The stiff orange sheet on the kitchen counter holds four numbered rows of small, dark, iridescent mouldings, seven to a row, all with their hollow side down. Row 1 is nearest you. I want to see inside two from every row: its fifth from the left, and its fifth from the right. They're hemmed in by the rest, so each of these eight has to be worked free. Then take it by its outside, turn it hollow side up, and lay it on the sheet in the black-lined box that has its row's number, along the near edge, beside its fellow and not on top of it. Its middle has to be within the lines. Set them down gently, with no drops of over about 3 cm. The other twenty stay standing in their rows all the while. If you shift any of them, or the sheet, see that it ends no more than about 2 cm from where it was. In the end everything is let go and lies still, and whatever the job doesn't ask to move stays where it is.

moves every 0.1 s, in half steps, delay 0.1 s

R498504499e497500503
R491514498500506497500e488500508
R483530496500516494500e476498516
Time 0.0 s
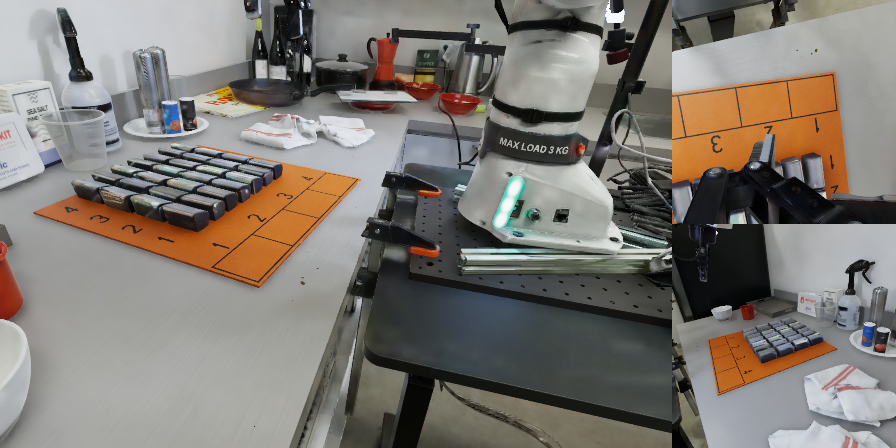C530 R480511396510593463449473418088e577402381

R471552494501526490500e456498526
R461574490503536487500e437498533
R455594488504544483500e417500534
R451612486507554480500e399504531
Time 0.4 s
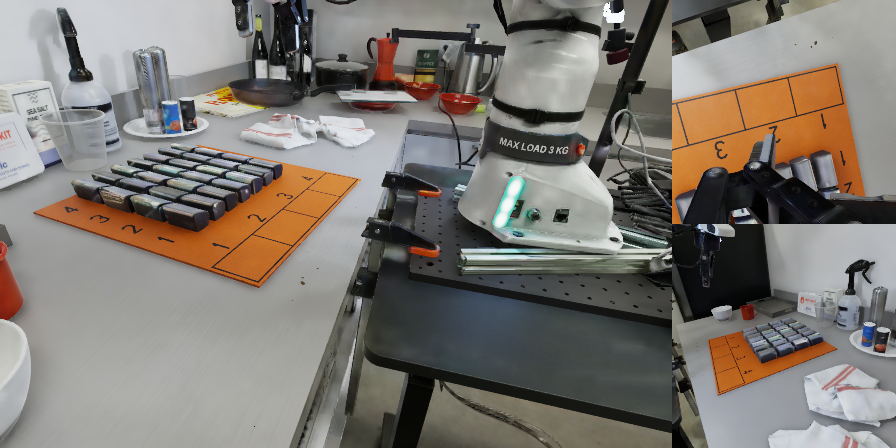C530 R477517396509593464439477425088e572402384

R454628489511560475500e383510525
R457642497515566473500e371516515
R465652507524572473500e361524501
R472656520531574474500e357532487
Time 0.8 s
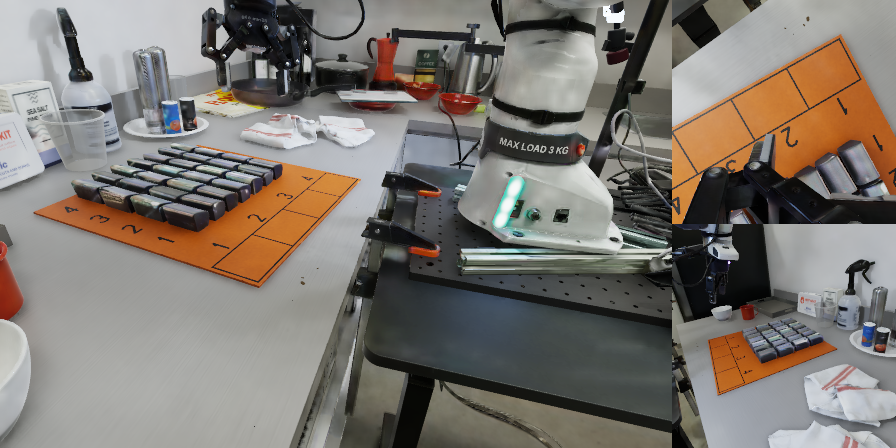C530 R472535395509594467417489445088e558403387

R481654531537576476500e359540467
R485646545545578481500e362546446
R488634566553576488500e367554424
R487616585558572495500e380560409
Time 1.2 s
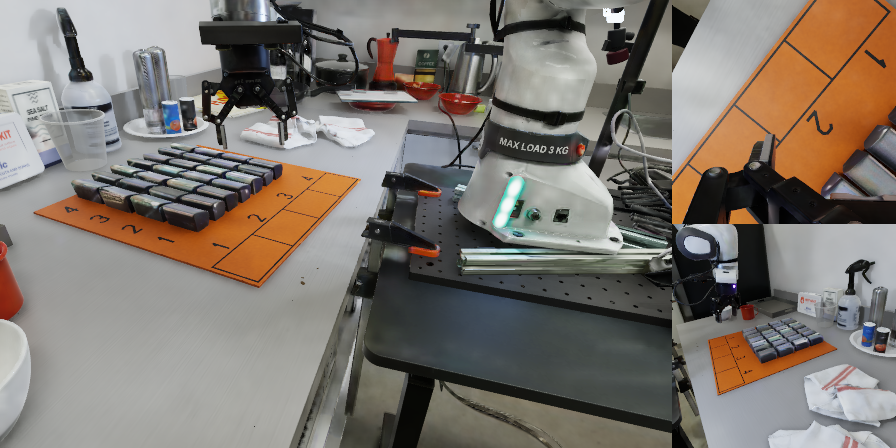C530 R470557399510598481403506478088e539408384

R484592598561568503500e394564397
R479566606562562511500e410566390
R472538608561556518500e427568386
R466514603558548524500e442566386
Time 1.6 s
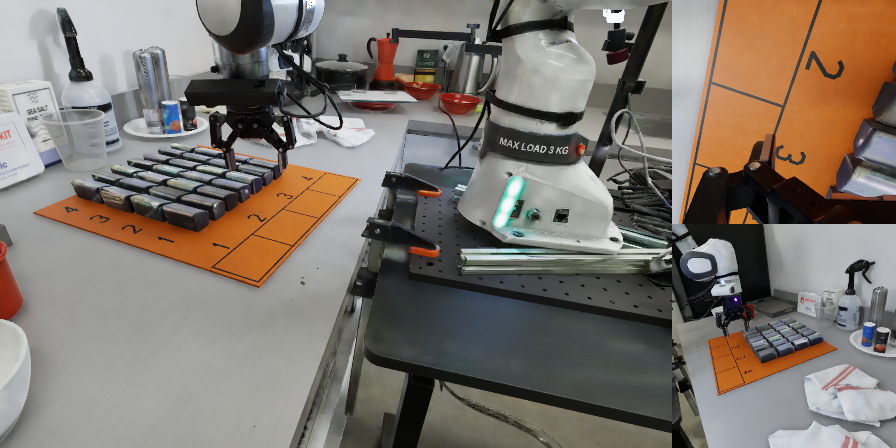C530 R468570412507600507401506514088e525415371

R461494593556542527500e458564392
R459480581549534529500e469558402
R461474567542526528500e480552414
R467472553533520523500e487542430
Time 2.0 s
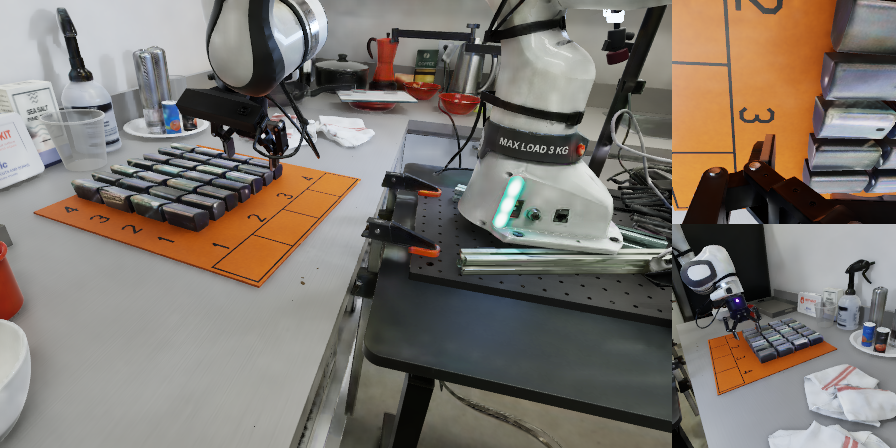C530 R463570425498595532406487532088e519423358

R477478538522514517500e492532448
R487484524515510510500e496520468
R491490513508506507500
R493492508505504504500
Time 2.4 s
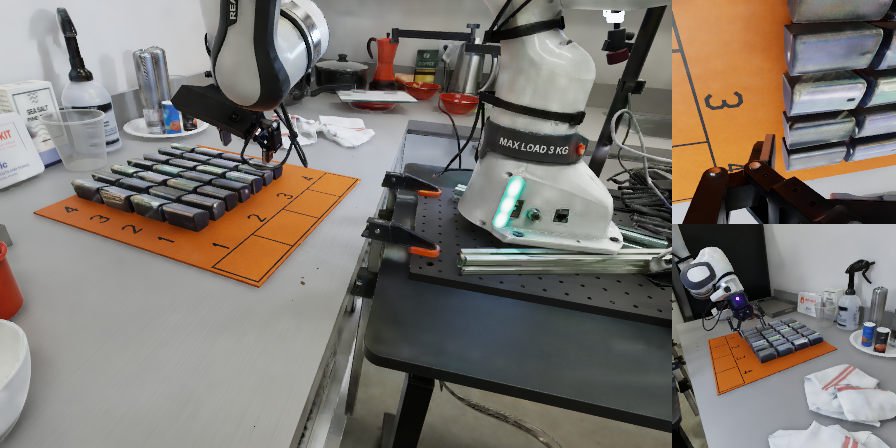C530 R460568430493590542410476536088e517427351

R495494506
R496494505
R495494503
R496496502
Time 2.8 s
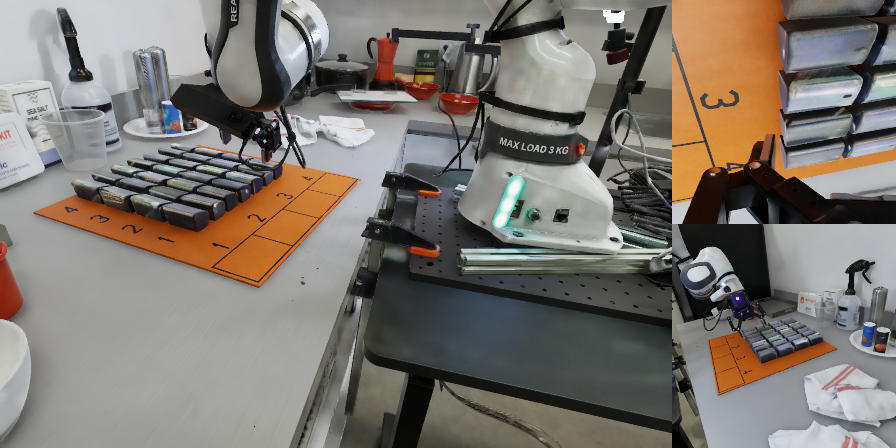C530 R459567431493590543410475537088e517428350

hold
hold
hold
hold
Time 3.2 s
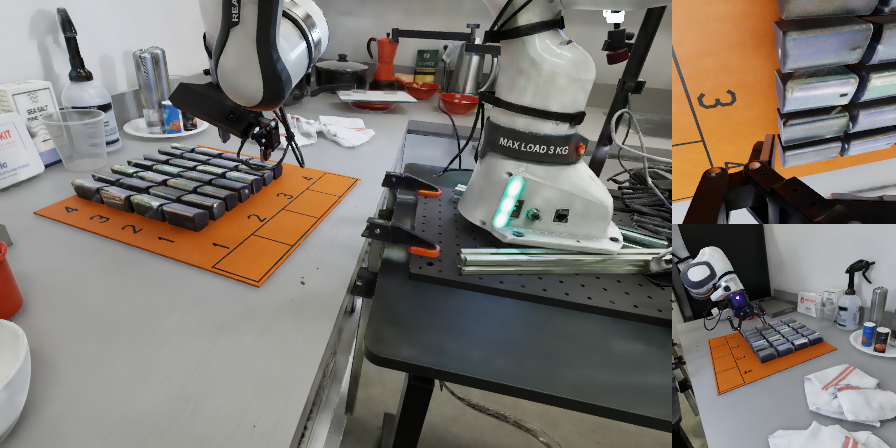C530 R459567431492590544411474537088e517428350

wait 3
R498510499
R497522497
R497538497
R497550497
R497554500
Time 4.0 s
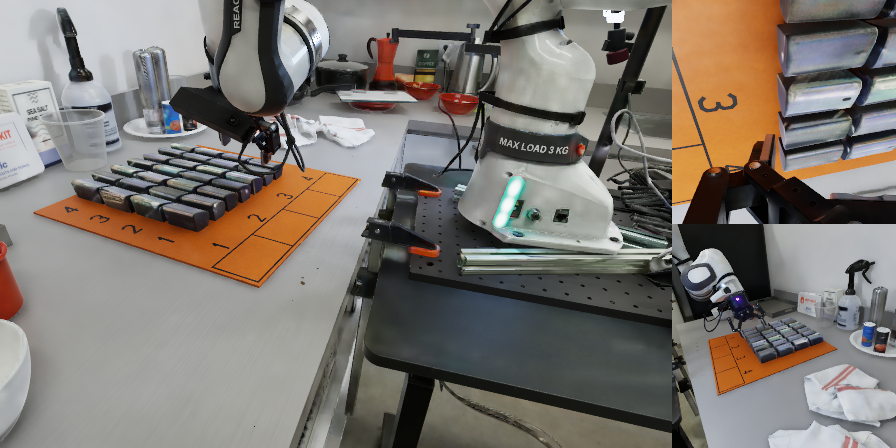C530 R459569430492589544410474536088e516429350

R496548505
R495540503
R493534502
R493530499
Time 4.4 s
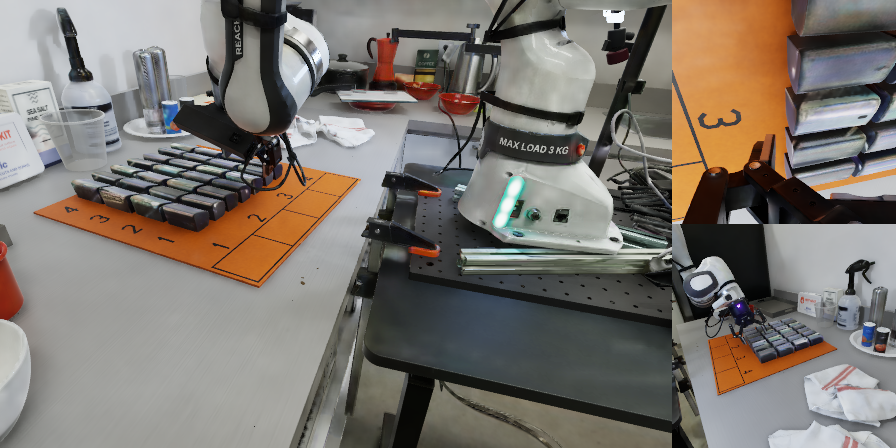C530 R459575431493589545410475536088e512433351

R494530498
R496530499
R496530499
R496524499
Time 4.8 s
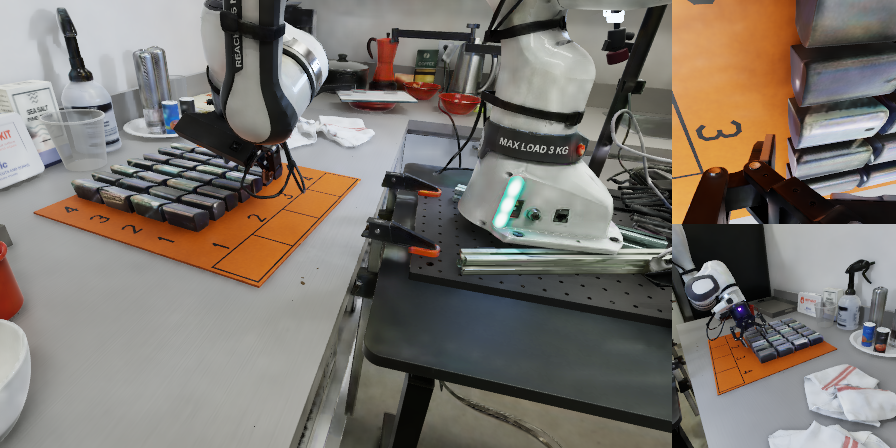C530 R459578430493589545410475536088e510435352

R496516499
R496512499
R494508498
R495508496
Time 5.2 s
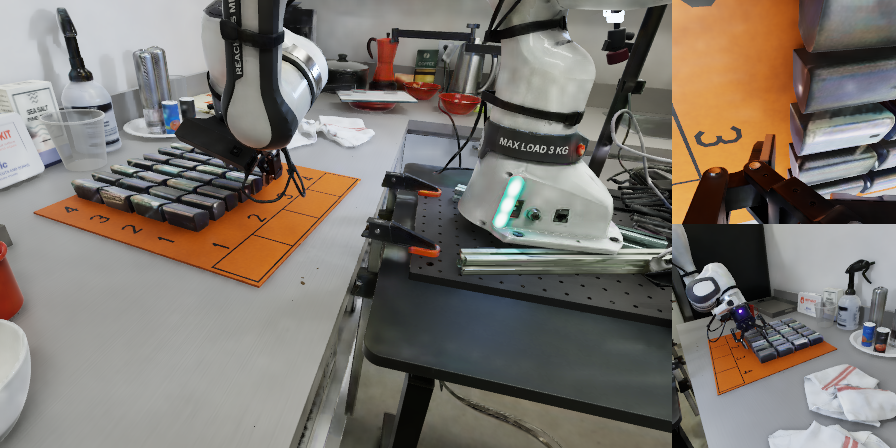C530 R459579431493589545410475536088e508437352

R497508497
R497508497
R498504499
hold
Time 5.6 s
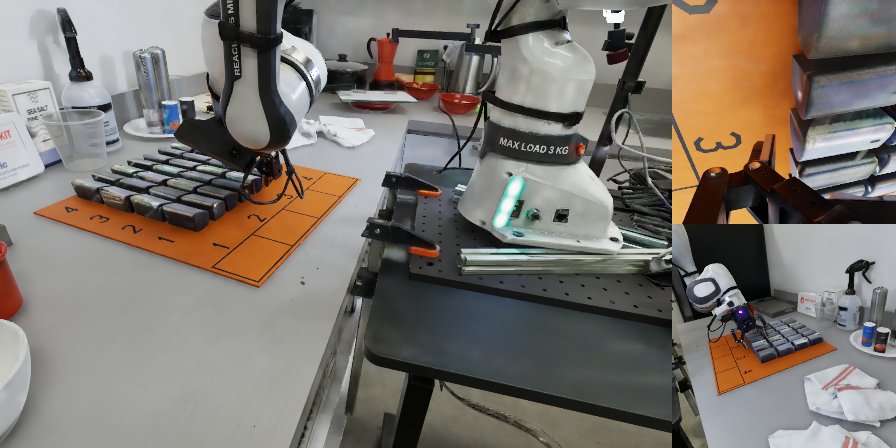C530 R459580430493589544411475537088e508437353

hold
hold
hold
hold
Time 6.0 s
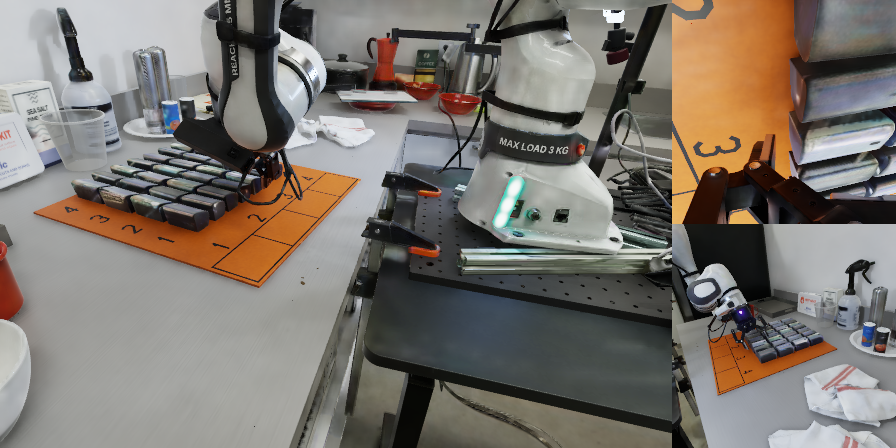C530 R459581430493590544411474538088e508437353

hold
R498502499500496500486
R497506497500496500486
R497508497500498500488
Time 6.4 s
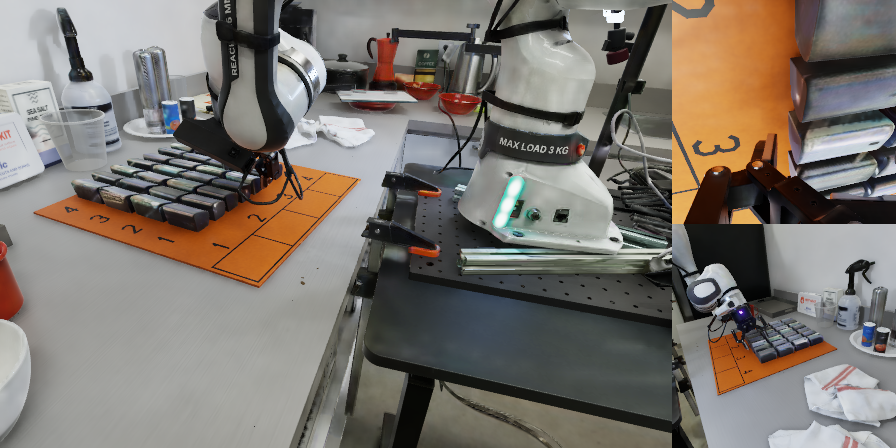C530 R458581430492590544411474537080e508437353

R500510500
R504510501
R508508499
R515506498
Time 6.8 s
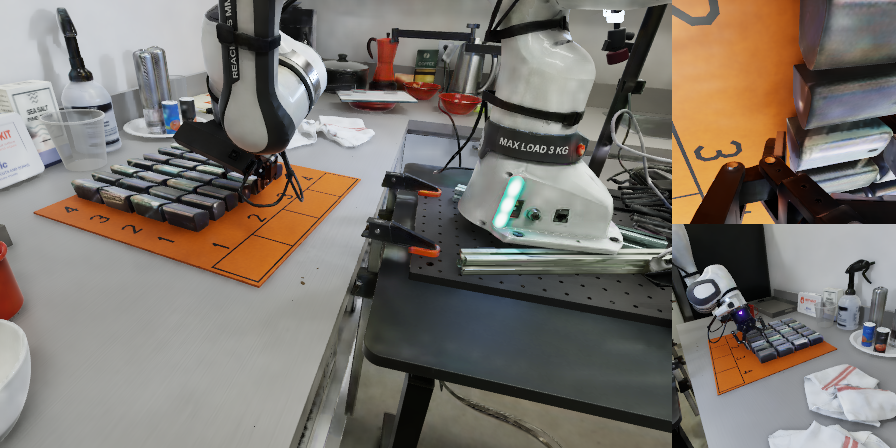C530 R458582429492590543410474536073e507437354

R522504496
R529504494
R532502491
R529500491
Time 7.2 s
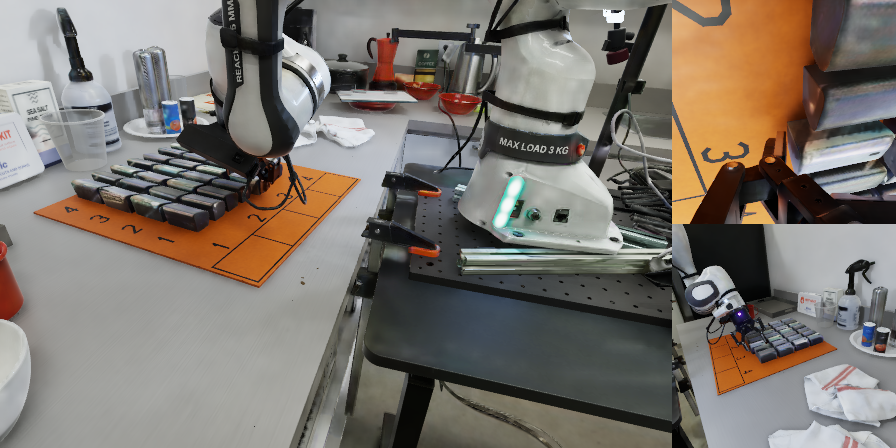C530 R460582429492590544410474536073e507437353

R521498491495500490500
R514498493492500482500
R510496495488502474507
R503494497485502468507
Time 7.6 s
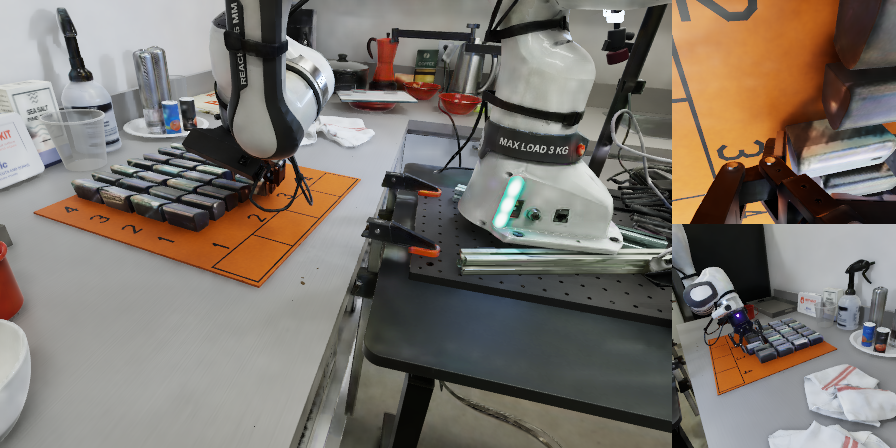C530 R463584429495590543409478536074e507437353

R498486499486500467505
R500482497486500467500
R503480500490500475500
R504480498494500482500
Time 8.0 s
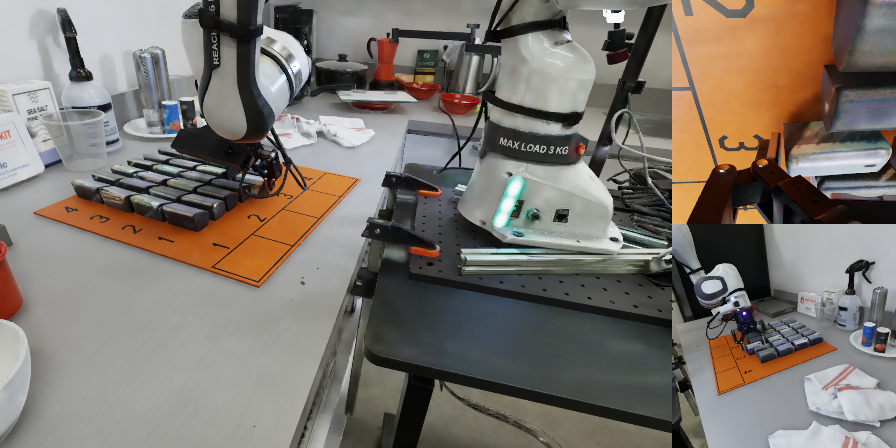C530 R462584429508593537408493538080e507437354

R510484498496500489471
R515486498498500490471
R517488499499500492474
R515488498499500492484
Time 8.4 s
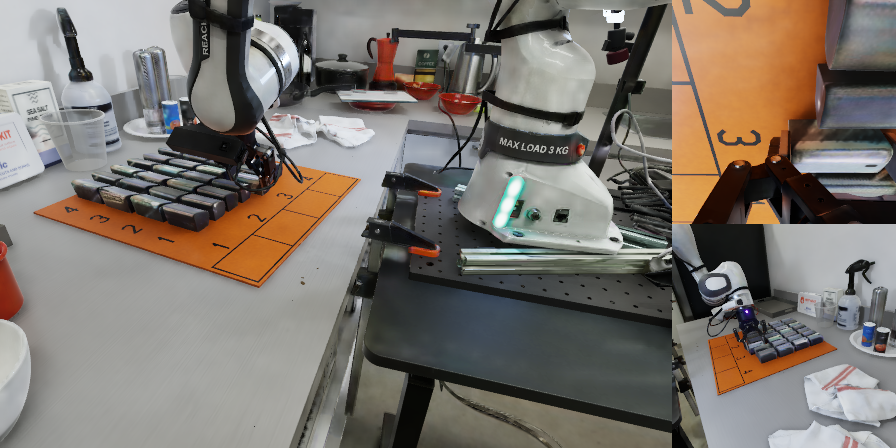C530 R461583428511593535407497538066e508436355

R515488498499500492487
R515488498498500493487
R515488498498500493487
R513488498
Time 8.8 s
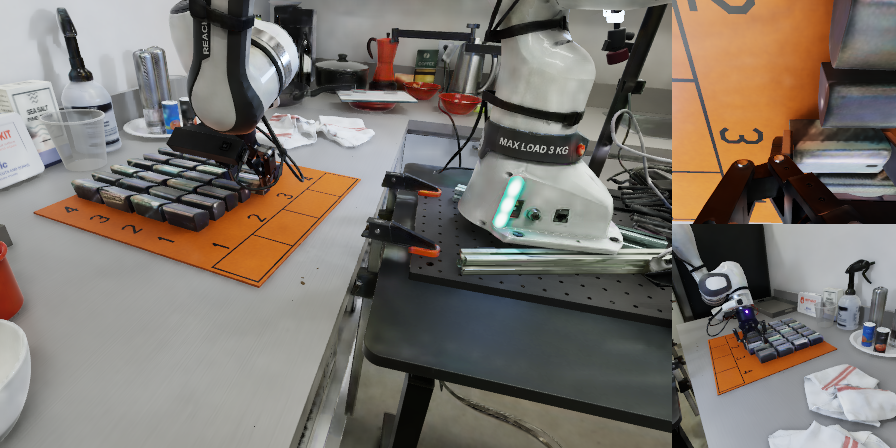C530 R462583428512593535407499537065e508436355

R507490498
R505492497
R505496497
R504500498
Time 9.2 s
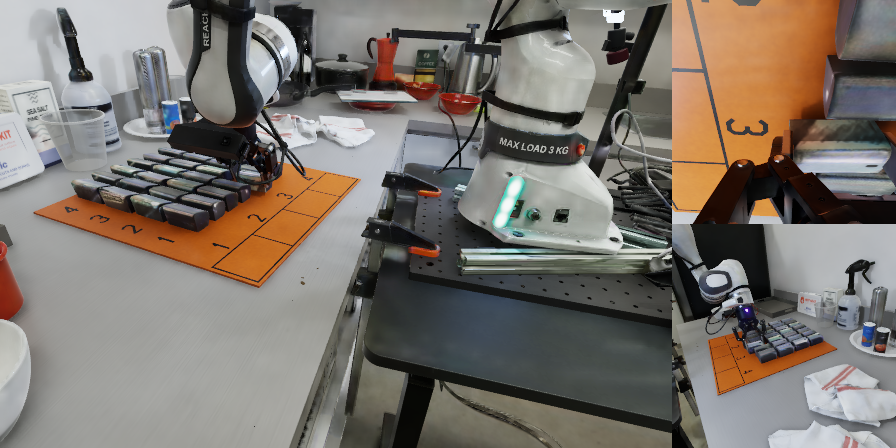C530 R463581428514593534407501537065e509435355

hold
hold
hold
hold
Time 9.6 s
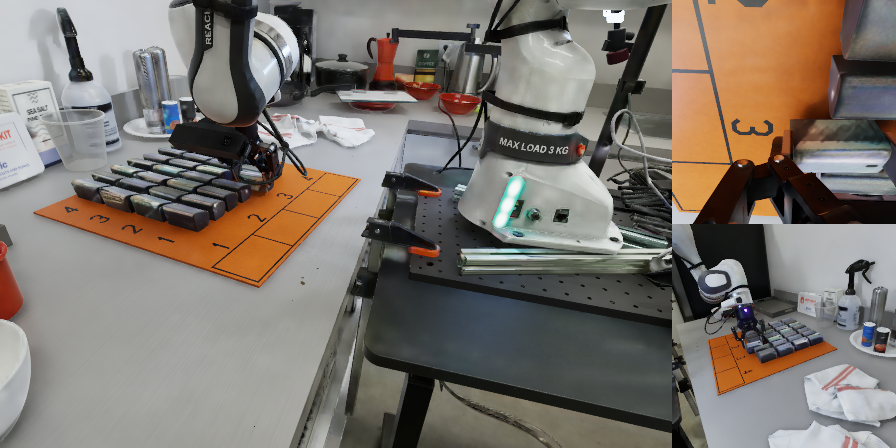C530 R464581428514593534407501537065e509434355

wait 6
R497490497
R495478493
R492450488496500502490
R494426482490500505490
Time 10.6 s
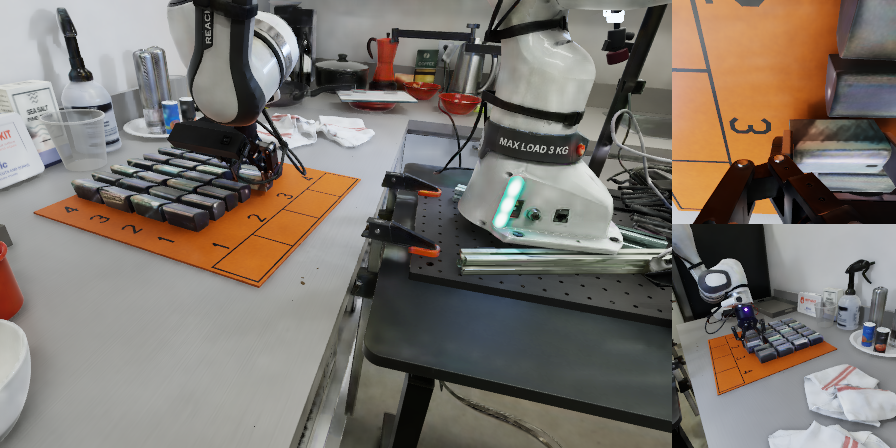C530 R463580428514593535407500537065e510433355

R503416466474500509490
R511414451460502513490
R519434426447500515490
R522450408440498517490
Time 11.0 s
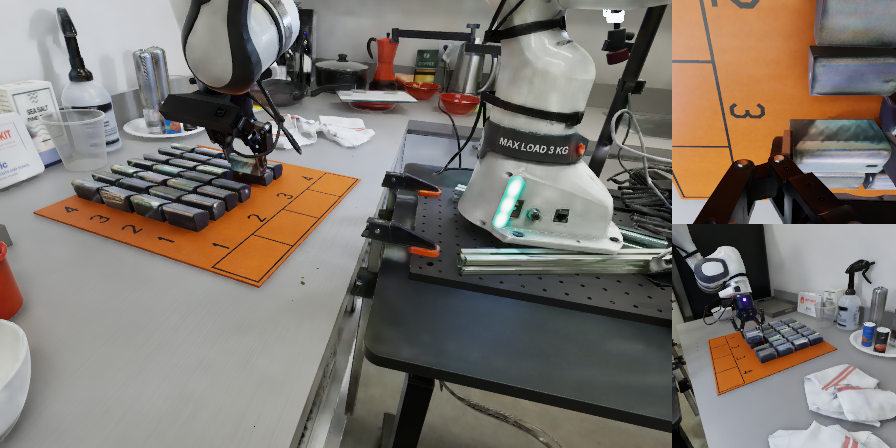C530 R461570426509595529407497538065e517425358

R522468392439498518490
R519478384439498521490
R516484381441498523490
R513486384443496522490
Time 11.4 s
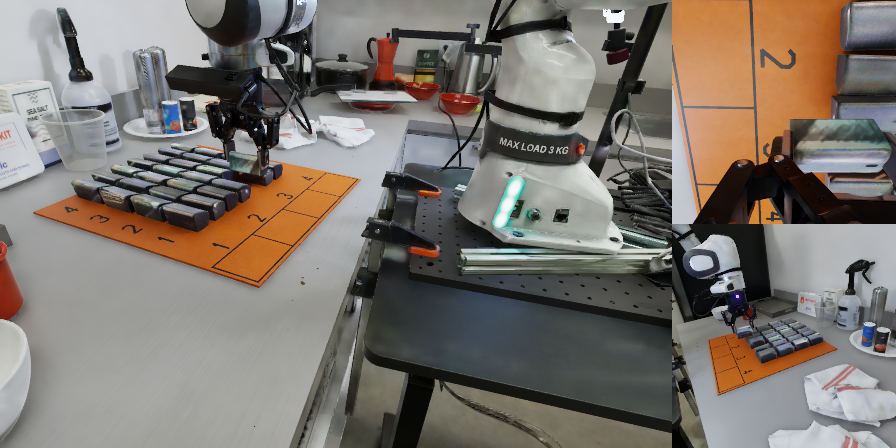C530 R463567412501600502408500539065e526414372

R512488391445496524490
R511488393446496522490
R510488394446498522490
R508488396448498524490
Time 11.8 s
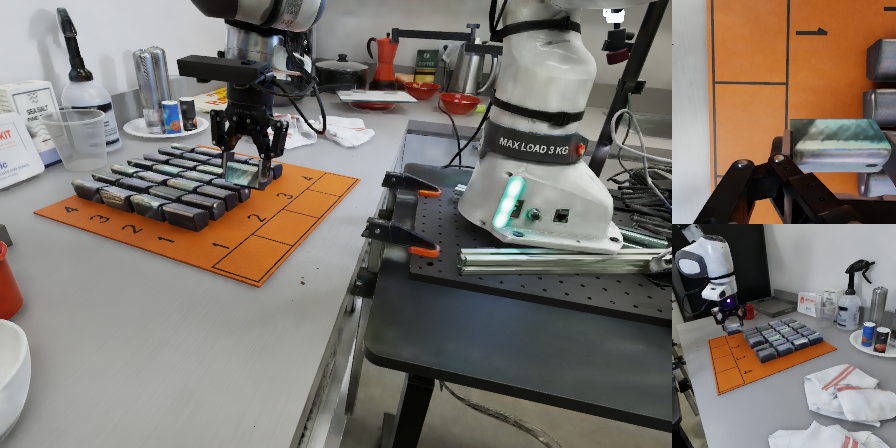C530 R465566396491597476408501539065e531411379

R505488396446498525490
R504488400448498526490
R502490409448500526490
R500494418451500526490
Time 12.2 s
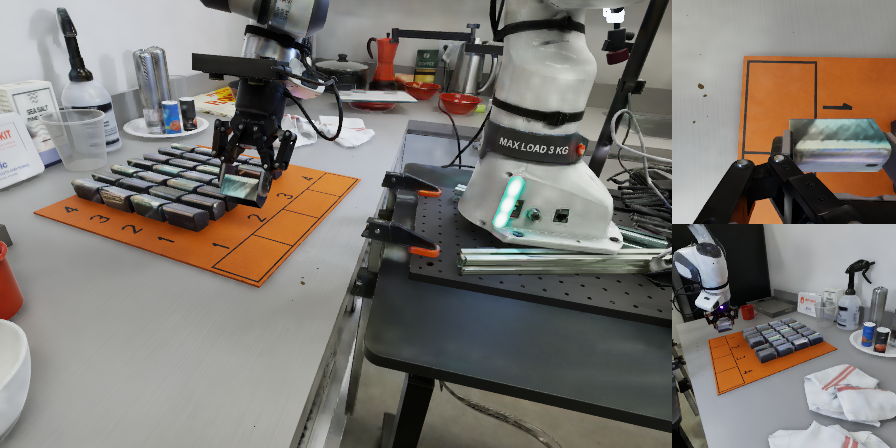C530 R467565381482586452407502538065e531411382

R497516431451502526490
R496540441452502525490
R494562455452502525490
R490578465453502523490
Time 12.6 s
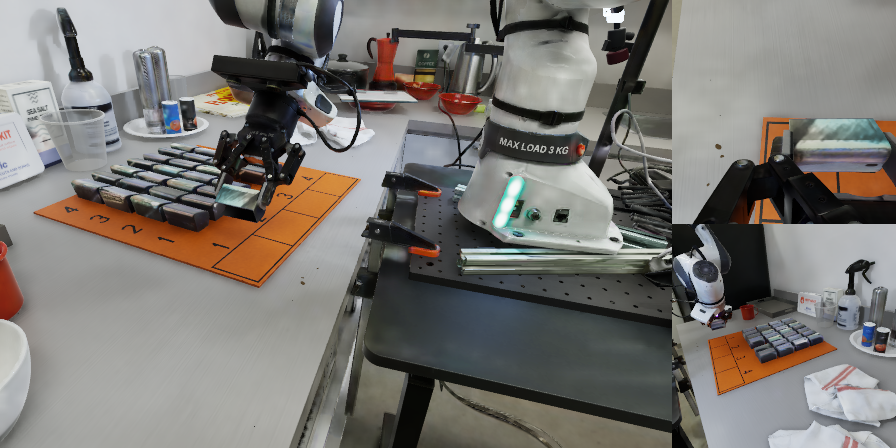C530 R469565369474568432407501537065e527414385

R483580480462502520490
R479580487471504515490
R477570493484504510490
R476558495492502509490
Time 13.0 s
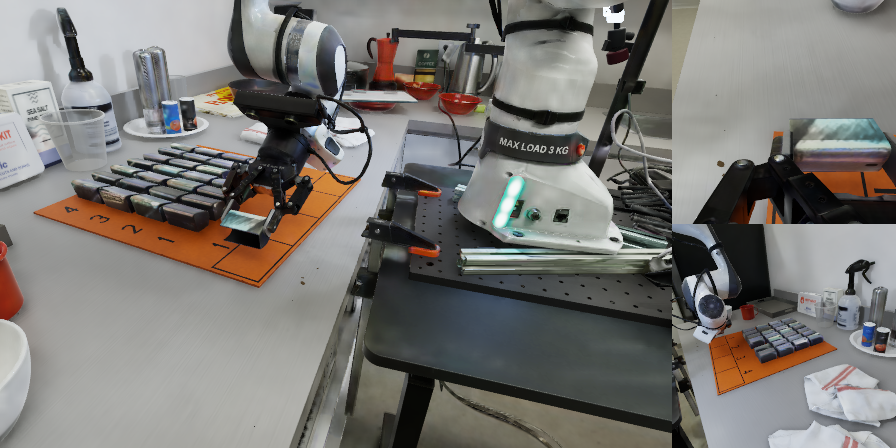C530 R471573366470552420407502537065e513425389

R474542496496502507490
R474528496499504507490
R476522500499504507490
R480520501499504507490
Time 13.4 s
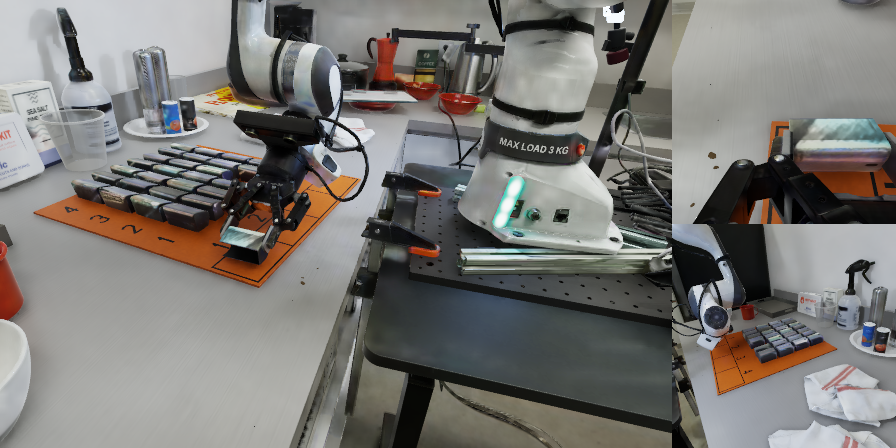C530 R470579365470550419407502536065e508431390

R482520503498504506490
R483520501498506506490
R483518501498506506490
R483516501499506507490
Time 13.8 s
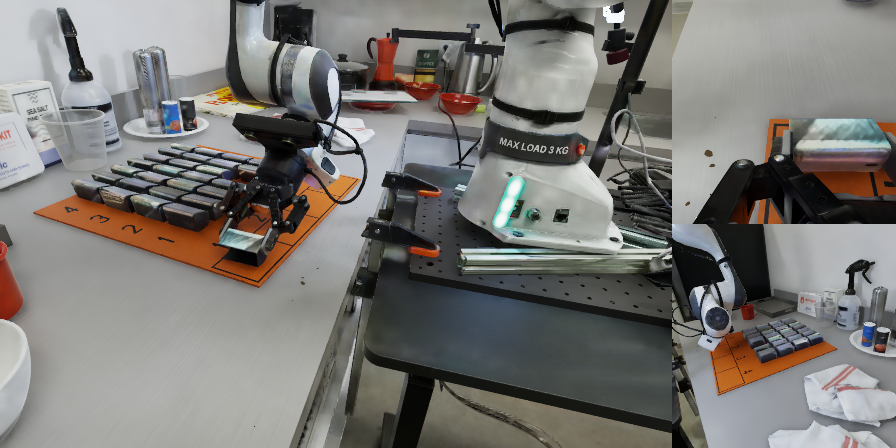C530 R470580365470550419407502536065e507432390

R483514498499504507524
R480514496499504507524
R480512496502504504523
R486510498503504503515
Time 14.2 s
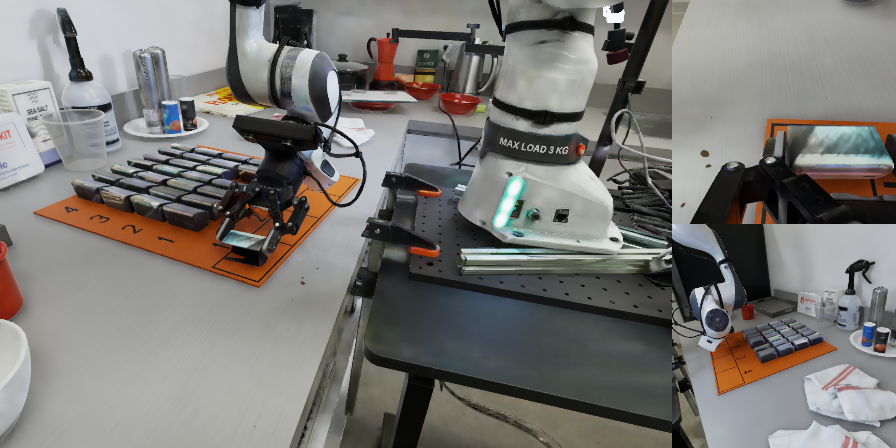C530 R469580365469549419407501536078e506432390

R489508501518504497506
R492508503532504491500
R494504500544502486500
R498494493550502480500
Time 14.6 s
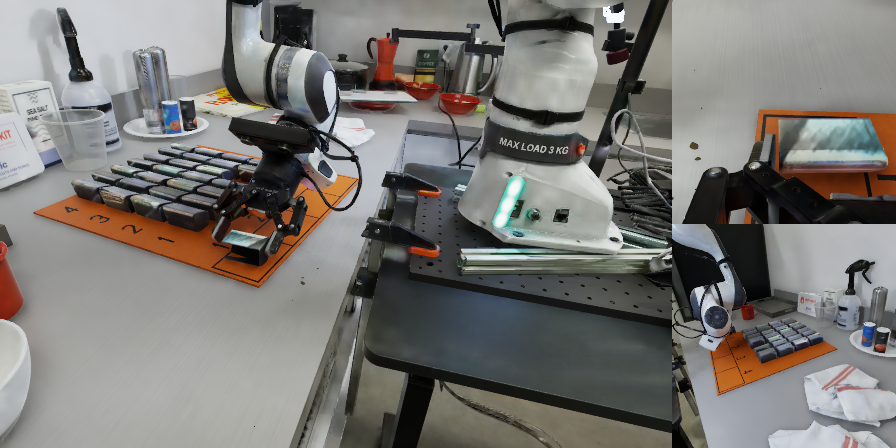C530 R468583366469556423407500537088e507431388

R499486492551502478500
R502484494551504478500
R504484498551506481500
R507484504551506481500
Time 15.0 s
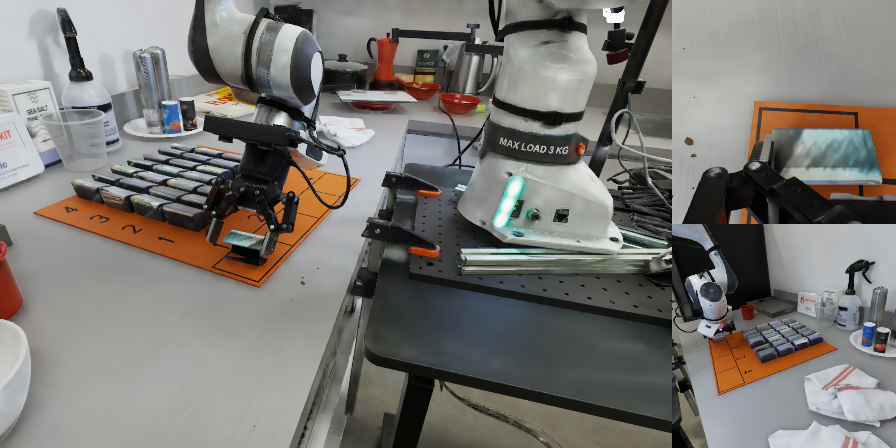C530 R467583365478576440406500535088e513424378

R509486505551506481500
R510486506551506481500
R512486508550504480500
R512488508550502480500
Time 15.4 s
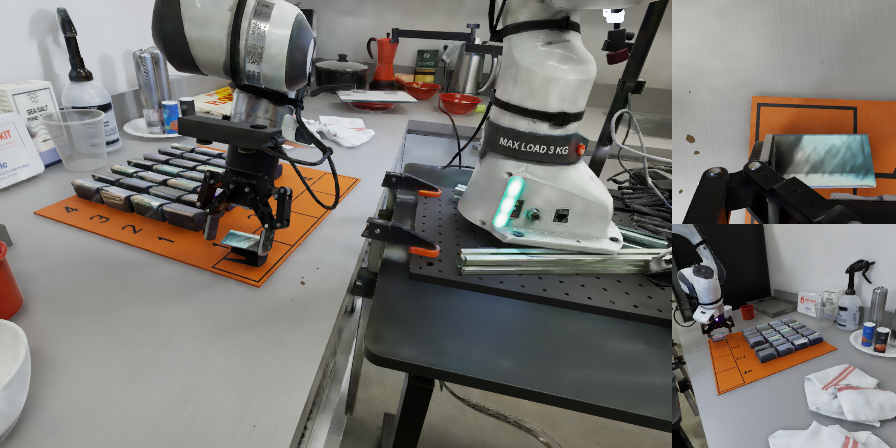C530 R467582365485591461407500537088e518421369

R509490508551502481500
R508490509551502481500
R508492509547504485500
R508496512542504489500
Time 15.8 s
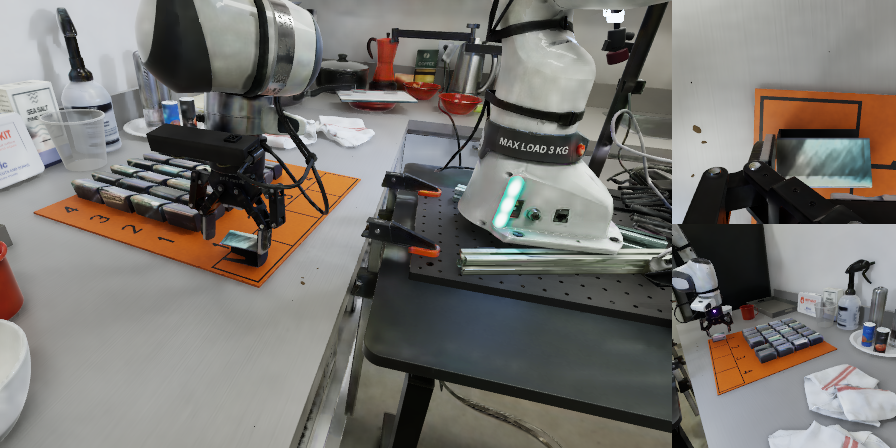C530 R467581365496599484407502536088e522420360

R507500514529504494500
R504502517518504497500
R501504520511504499500
R500502521507502501500
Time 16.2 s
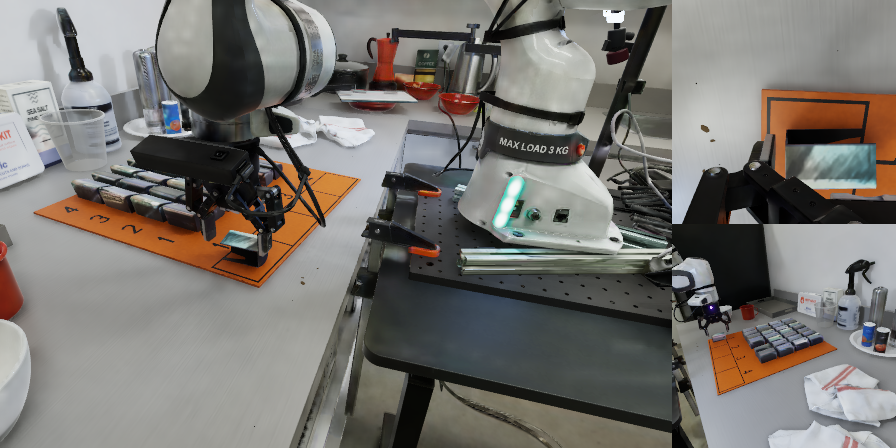C530 R468581365500600497407501537088e525421352

R497500519
R498500511
R499500507
hold
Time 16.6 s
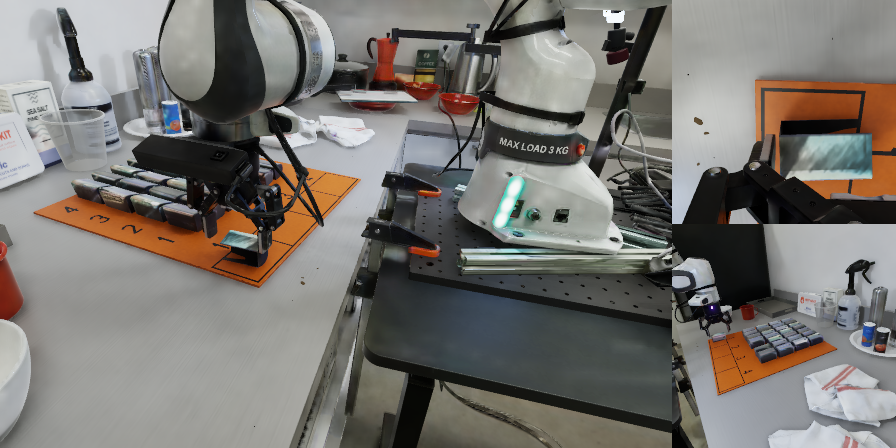C530 R468581367500600499407501538088e525421351

hold
hold
hold
hold
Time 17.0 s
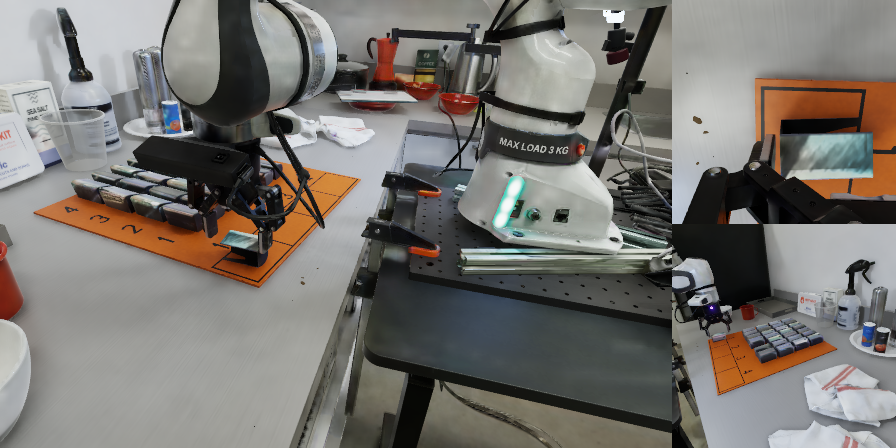C530 R468581367500600500407500537088e525421351

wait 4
R506500502498498499500
R510500506498494499500
R516500509498492499500
R518498510500488500500
R513498509499490502482
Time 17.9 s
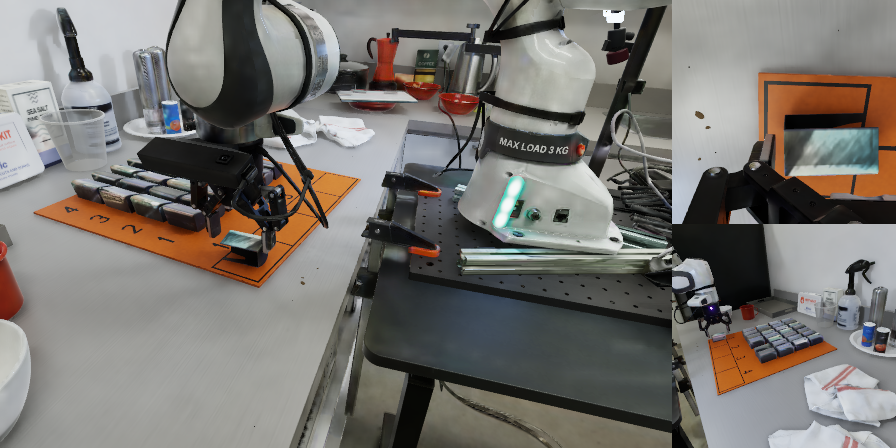C530 R470581368500600501407500537088e525421351

R509498502497492500482
R504496498497494500466
R501494496494494500476
R500490494494494500485
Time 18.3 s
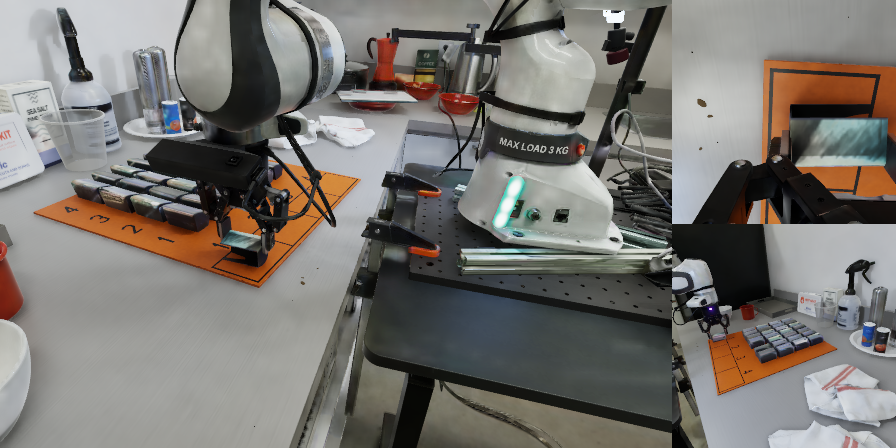C530 R471582369500600502406500535065e525421351

R501486496493496502487
R501480493479498506487
R501478490467500511487
R499478492454502516490
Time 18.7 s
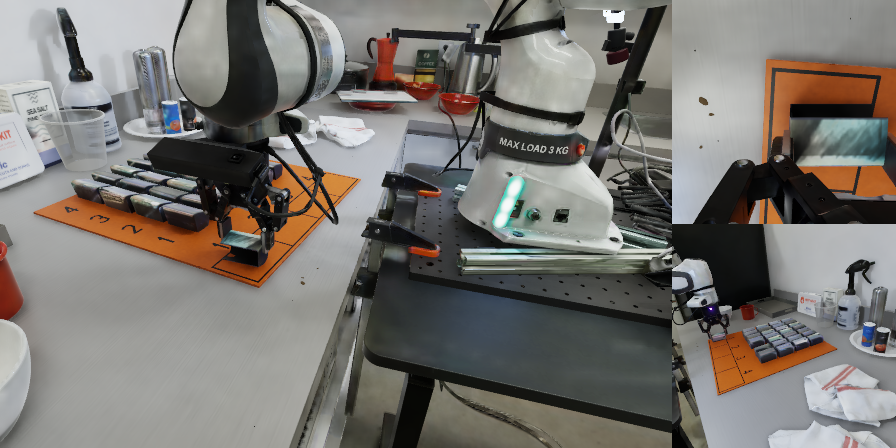C530 R471582369500600499406500533064e525420354

R493476496448502521490
R488476495443502522490
R485480484439500524490
R478482476441502525490
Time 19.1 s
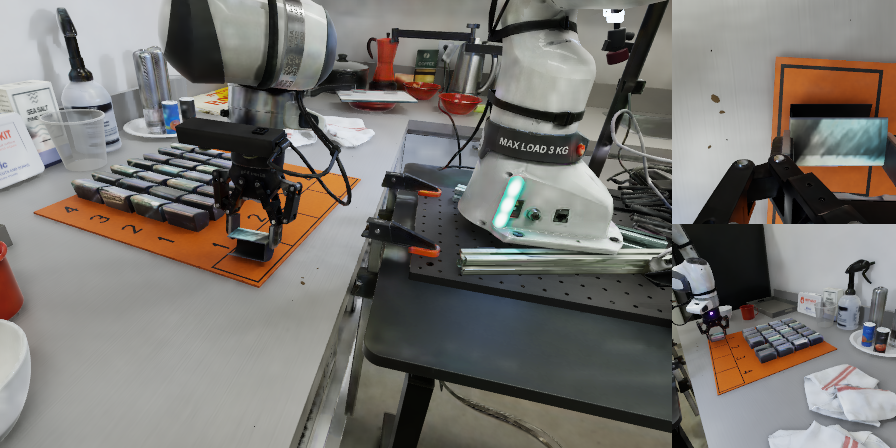C530 R473581370493597476406502535064e522418367

R474484472442502527490
R474488469444502528490
R472490471444504528490
R476496476445504527490
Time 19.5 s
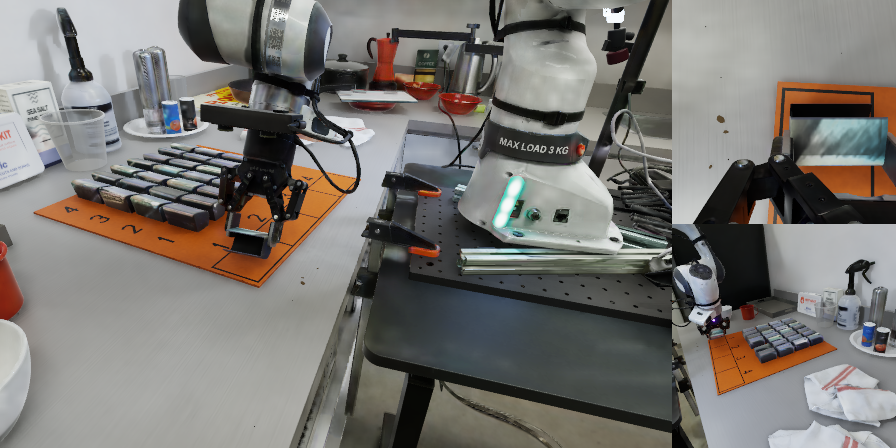C530 R472579367483585449406502535064e521418378

R476502482446506525490
R473510485446506525490
R471516485446506525490
R469522489453506523490
